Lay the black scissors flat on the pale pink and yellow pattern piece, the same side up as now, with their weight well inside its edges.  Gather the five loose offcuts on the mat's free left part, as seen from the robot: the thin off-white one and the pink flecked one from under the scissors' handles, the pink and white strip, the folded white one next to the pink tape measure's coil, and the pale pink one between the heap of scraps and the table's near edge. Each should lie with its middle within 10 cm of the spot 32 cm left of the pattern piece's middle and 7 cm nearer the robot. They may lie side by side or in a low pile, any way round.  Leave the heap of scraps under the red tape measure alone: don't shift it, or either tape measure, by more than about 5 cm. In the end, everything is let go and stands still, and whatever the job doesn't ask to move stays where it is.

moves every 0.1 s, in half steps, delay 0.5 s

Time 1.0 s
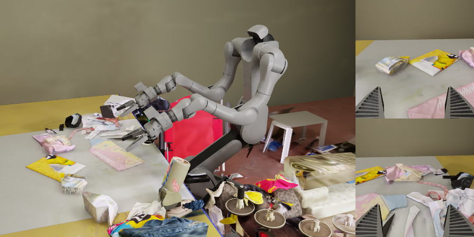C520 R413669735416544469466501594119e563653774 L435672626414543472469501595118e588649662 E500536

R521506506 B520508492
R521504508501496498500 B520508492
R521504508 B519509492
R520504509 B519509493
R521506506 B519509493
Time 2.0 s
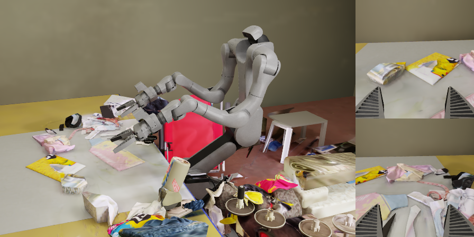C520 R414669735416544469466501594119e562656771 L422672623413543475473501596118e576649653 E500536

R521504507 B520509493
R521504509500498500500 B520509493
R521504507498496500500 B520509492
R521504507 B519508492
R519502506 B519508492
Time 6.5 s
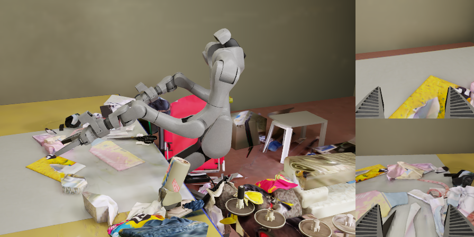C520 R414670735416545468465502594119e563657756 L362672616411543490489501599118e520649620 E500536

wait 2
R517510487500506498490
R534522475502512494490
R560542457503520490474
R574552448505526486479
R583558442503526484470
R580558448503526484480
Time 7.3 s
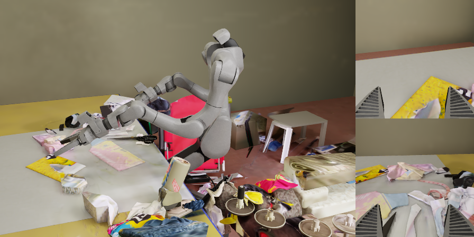C520 R414670734416545470466501594113e565656752 L362672616411543490489501599118e519649620 E500536

R563552459503520490484
R549546470500514496495
R540546477500506500500
R536544477500502502500
R523528488
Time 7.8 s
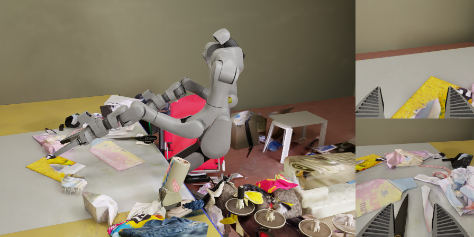C520 R432682720417554488486499599062e581650739 L362672616411543490489501599118e519649620 E500536

R510514497
hold
hold
hold
hold
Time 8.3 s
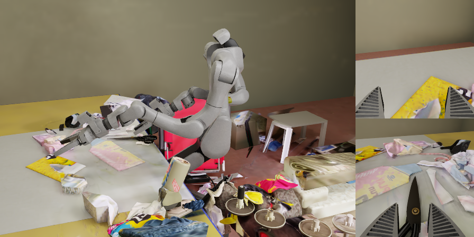C520 R440691714416554493492500600056e593643735 L362672616411543490489501599118e519649620 E500536

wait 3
R488512499
R474526500
R472526502
R476522500
R486516499
R492512499
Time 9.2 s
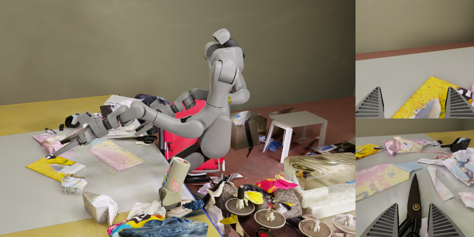C520 R440694714417555494492499600056e593643735 L362672616411543490489501599118e519649620 E500536

R496506500
R498504500
R498500500500502500491
R498500502500502500491
R498500500500500500483
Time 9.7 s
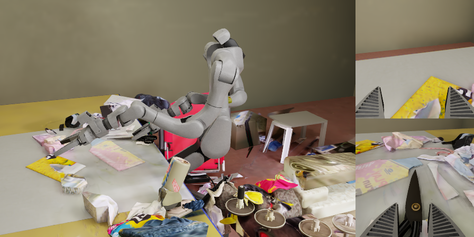C520 R436698714416554494492499600056e590645734 L362672616411543490489501599118e519649620 E500536

R498500500500500500483
R498490500498500500483
R498482500500500500483
R498466500500500500491
R498454498500500502491
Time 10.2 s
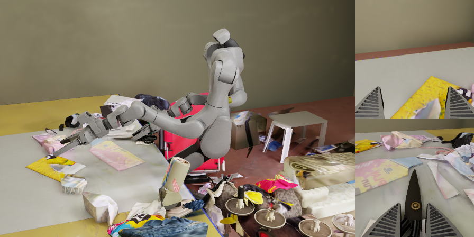C520 R436699714416554494492499600039e590645734 L362672616411543490489501599118e519649620 E500536

R496448496500500502491
R498448494
R496464496
R496484500
R498494502
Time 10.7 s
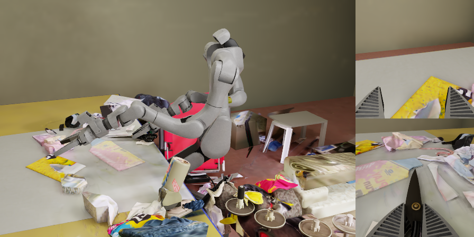C520 R436694714417555494492499600030e589645733 L362672616411543490489501599118e519649620 E500536

R498494502
R498494502
R498494502
R498496500
hold
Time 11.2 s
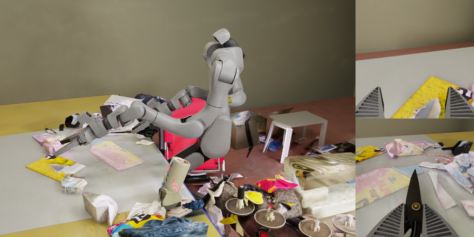C520 R436688713417555494492499600030e588646733 L362672616411543490489501599118e519649620 E500536

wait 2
R491498481500484500490 L507492493500498502500
R483496461500466500490 L511484485
R478496452500458500490 L522474474498494504500
R476494450500456502490 L529466466498492506500
R476494450502454502490 L536460457497492508500
R476498452504454500490 L540456453497492510500
R474498454502454500490 L542452449495490510500
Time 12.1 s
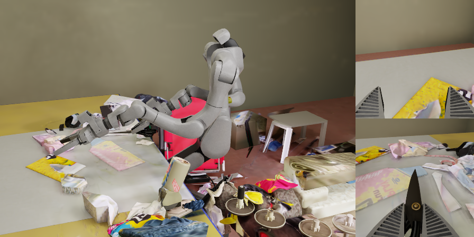C520 R435688709418555484481499598030e584648737 L362670615410542489488501599118e521650620 E500536

R471496456502456502490 L542452449495490508500
R471494458502456502490 L542452449497490508500
R469494457502456502490 L542452449497490510500
R465492459502456504490 L542452449495490510500
R469492455502454502490 L540450449495490510500
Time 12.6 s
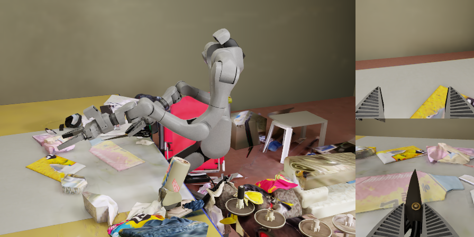C520 R430687694431555452443501582030e565655755 L370657605408535482481501598118e527652619 E500536

R469492457502456502490 L540448449495490510500
R463488459500456504490 L542450449497488508500
R465486459500456502490 L542450451497488508500
R461484461500458502490 L540450451497490510500
R461482463500458504490 L540450451495490510500
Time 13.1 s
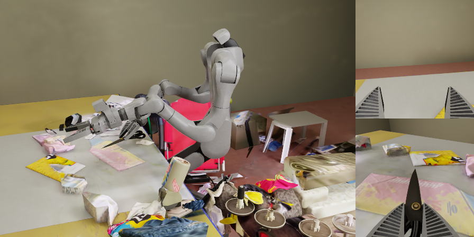C520 R426687681456555429415501552030e539655768 L380644593407526474473502596118e534655619 E500536

R463484465500456504490 L540448453495490510500
R463490465498462504490 L540446451497490510500
R463492463498468504483 L540446449497490510500
R476520472498482502491e439460459 L540448453497490510500
R481542482498496502491e472480478 L540450455497492510500
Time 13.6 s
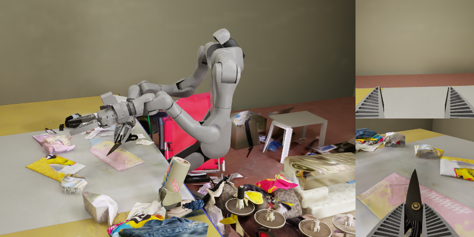C520 R421688668492555417400501510029e509646766 L391629579408516464464502593118e539656618 E500536

R482538501498502502491 L540448455497492510500
R492524499 L538446457497492510500
R498512498 L533452465497492508500
L529458468497494508500
R498500500500500500525e495492516 L522466472498494506500
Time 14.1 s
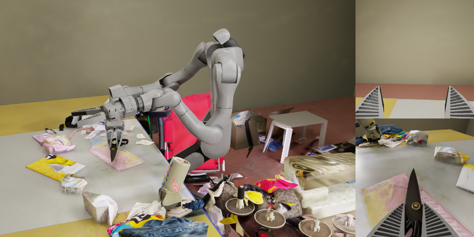C520 R416694661507555417400499491029e492638757 L401616567411508456456501590118e542656618 E500536

R498500500500500500525e494490520 L516472481498496506500
R489496511500502502517 L509482491
R500502504 L502492496
R504504502
R504504500
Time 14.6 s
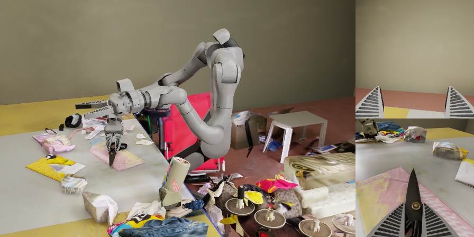C520 R417698660508554416400500490036e491637755 L409605558413501450450500587118e543656617 E500536

R504502498
hold
hold
hold
hold
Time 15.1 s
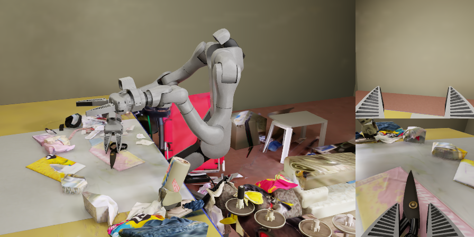C520 R415698661507554416400499491052e491636757 L410603556414499449449500586118e543656617 E500536

R502472502
R506446504
R516440521502510498500
R529448536504518496500
R550482556506530494510
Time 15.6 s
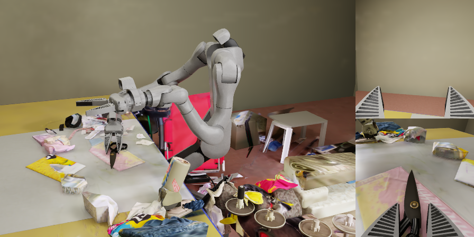C520 R415698661507554416400499491052e492636759 L410603556414499449449500586118e543656617 E500536

R557506563508540495510e603514615
R575528570511544491512e614510603
R574528574511544493508
R581532569511542491510
R585534565511540491508
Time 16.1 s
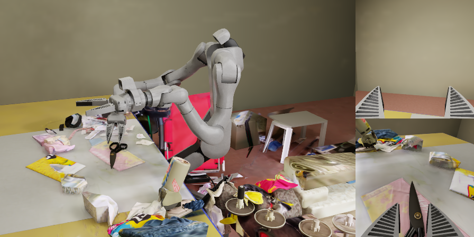C520 R418681665496554416400498504056e500637773 L410603556414499449449500586118e543656617 E500536

R585532565511540491511
R587532563509542491508
R586530557507542491510
R584528553505540488507
R574530548503534492508
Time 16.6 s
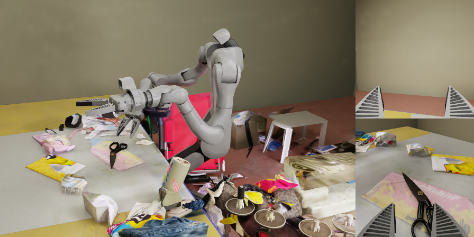C520 R432682682465559428410499543072e527640791 L410603556414499449449500586118e543656617 E500536

R565534543502530494506
R553538538500518498500
R541540533496506502500
R530532520
R521522512
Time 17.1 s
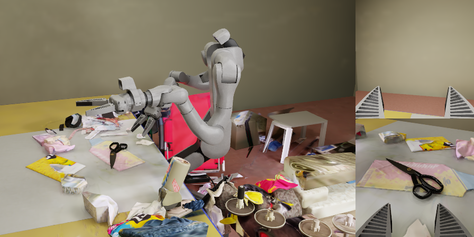C520 R448685697444565448431499573086e554643791 L410603556414499449449500586118e543656617 E500536

R503506508
R500504506
R500504504
R500504504
R500504504
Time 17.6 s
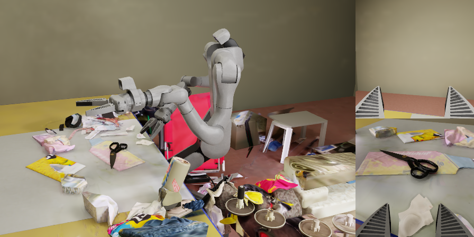C520 R456692703440564452437500578088e572638792 L410603556414499449449500586118e543656617 E500536

hold
hold
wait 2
R494512498500496500500
R488526495500490500500
R488526495500490500500
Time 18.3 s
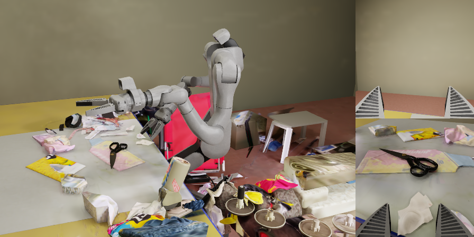C520 R456693703440564452437499577088e571638793 L410603556414499449449500586118e543656617 E500536

R488520497500494500500
R494516496
R496512496
R498508496
R500506496
R500506496500498502495
R502504496500498500495
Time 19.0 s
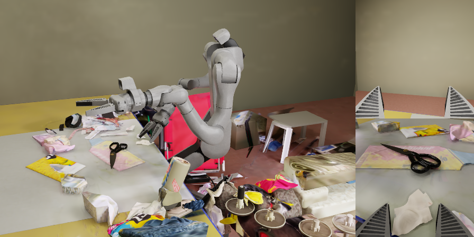C520 R453698703443564449433500574088e569637795 L410603556414499449449500586118e543656617 E500536

R504504496500498498495
R504504494500500498495
R504502496500500500495
R504502496500500500495
R502502496500500500495
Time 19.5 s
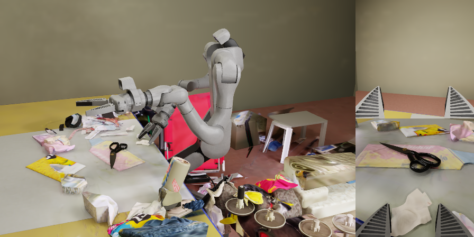C520 R453699703443564449433499574083e568637795 L410603556414499449449500586118e543656617 E500536

R502500498500500500495
R500500500500500500495
R500500500500500500495
R500500500500500500495
R500500500500500500495
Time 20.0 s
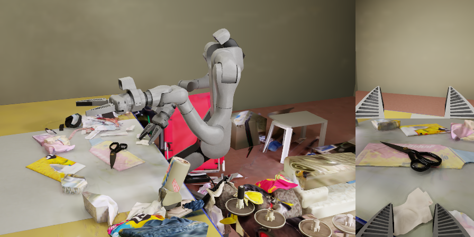C520 R453700703443564449432499574073e568637795 L410603556414499449449500586118e543656617 E500536

R500492500500500500495
R500482500500500500507
R500468500
R500458498
R501456492
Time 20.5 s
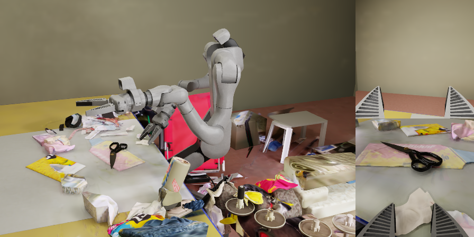C520 R453700703443564448432499574068e568637795 L410603556414499449449500586118e543656617 E500536

R499454490
R496468494
R496486498
R498496500
R496496500
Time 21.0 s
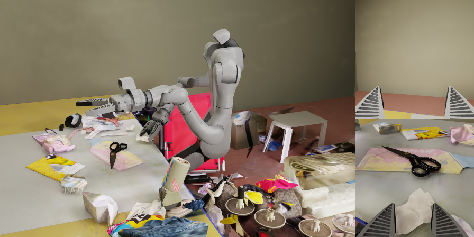C520 R454693702444565449432499573068e567638795 L410603556414499449449500586118e543656617 E500536

R496496500
hold
hold
hold
hold
R500498472500496500500
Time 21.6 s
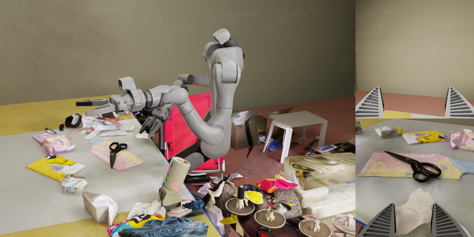C520 R453689701443564448432499573068e564640793 L410603556414499449449500586118e543656617 E500536

R502498444500492500500
R498492404500488500500
R494488379500484502500
R482480370498484504500
R480482372500484504500
R482482368500484504500
R483482366498484504500e406522418
R485484364498484504500e408510420
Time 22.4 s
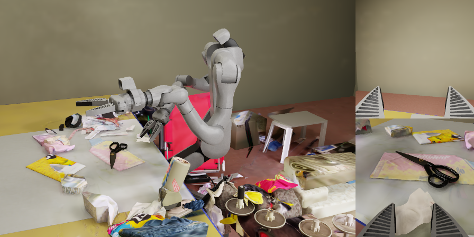C520 R456690683450566444426501567068e555647785 L410603556414499449449500586118e543656617 E500536

R485484366500484504500
R489484363500484504500
R491486363500484502500
R493488363498482502500e418474419
R495486361498482502500e418466421
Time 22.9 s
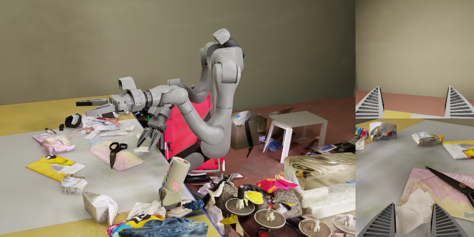C520 R456688646459565436416500554068e532655761 L410603556414499449449500586118e543656617 E500536

R490496377500484502500
R495508389498486502500
R493536435498492502500
R494558471
R496554494
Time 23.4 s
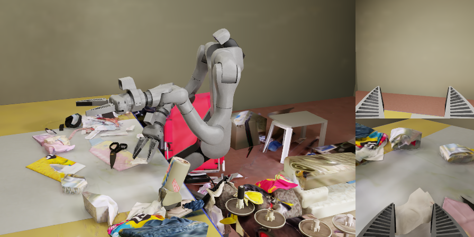C520 R456688616468565431409500542068e517653743 L410603556414499449449500586118e543656617 E500536

R498542502
R502526502502500500514
R504516502502500500514
R504510500500500500509
R504510500
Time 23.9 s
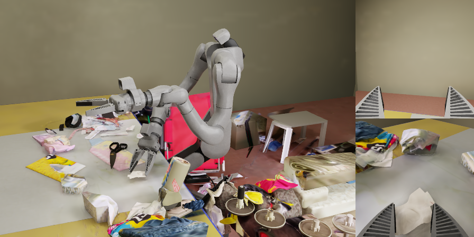C520 R455696600472564428407500536068e509649735 L410603556414499449449500586118e543656617 E500536

R506510502
R506510502
R502506502
hold
hold
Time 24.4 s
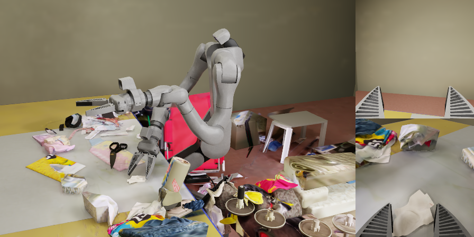C520 R454698600472564428407499536080e510649735 L410603556414499449449500586118e543656617 E500536

hold
hold
hold
R500472504
R500442506
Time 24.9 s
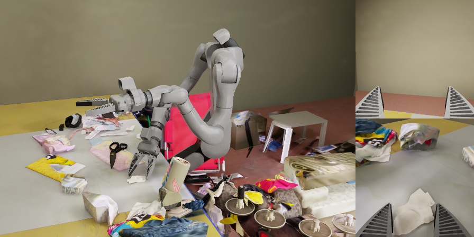C520 R455699601472564429407499536080e510649736 L410603556414499449449500586118e543656617 E500536

R491428533
R487428557
R478462601
R478490627502504500500
R477508641504504500495
R481510639504502500495e502482631
R477506639502502500495e505470635
R469502642502504500500
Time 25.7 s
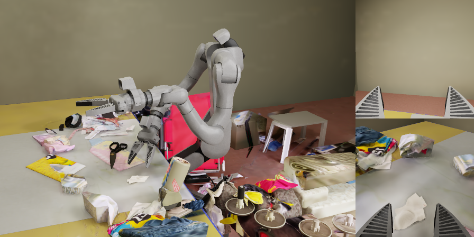C520 R452684615472563428407499536080e508648747 L410603556414499449449500586118e543656617 E500536

R475504640502504500495
R479508639
R479508639502504498500
R479508639
R481508639502502500495
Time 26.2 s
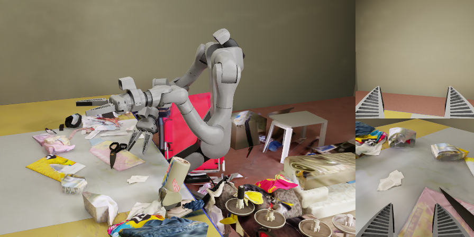C520 R447685646470564429408499538074e511644773 L410603556414499449449500586118e543656617 E500536

R481508639502502500495
R481510641504504498495e557418569
R481510641504504498500e554420554
R493520638502504496500
R491520638502504496500
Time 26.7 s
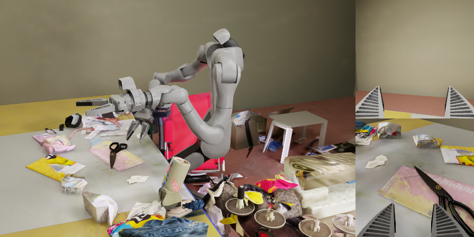C520 R440685682469564430408499540066e522626801 L410603556414499449449500586118e543656617 E500536

R485516639502502496495e545462516
R501530637503502492495
R509542637501506490495
R507540635501504492500e541542493
R497532614498504496500e531560486
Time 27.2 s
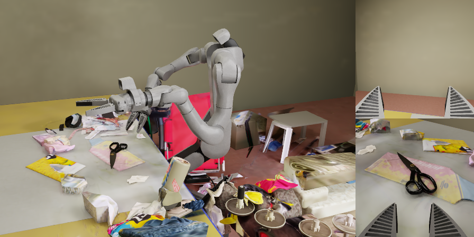C520 R432683713465564431409496542062e533610814 L410603556414499449449500586118e543656617 E500536

R477514588496506502500
R475516564494504504500
R478522550494502506500e500562474
R478502528495502508500e500552478
R480488500494504506500
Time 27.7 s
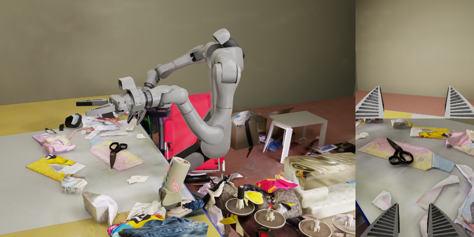C520 R432689746468566432410500543054e541610814 L410603556414499449449500586118e543656617 E500536

R488490497
R492492499
R494494500
R494494500
R496494500
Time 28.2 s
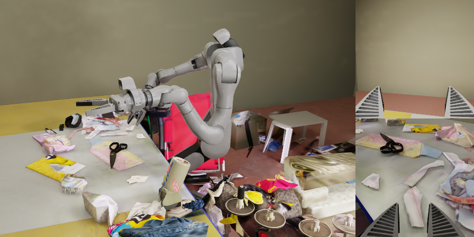C520 R429694757466563431410500544054e542619811 L410603556414499449449500586118e543656617 E500536

R496494500
hold
hold
hold
R499512492500496498500
R495522482500492498500
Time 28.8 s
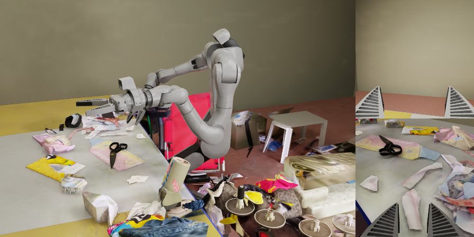C520 R428693757465563431411499545054e542620811 L410603556414499449449500586118e543656617 E500536

R487516483500494502500
R483508487500496504500e486532479
R495512492e491528481
R497510492500498500500
R498510498
R500508500
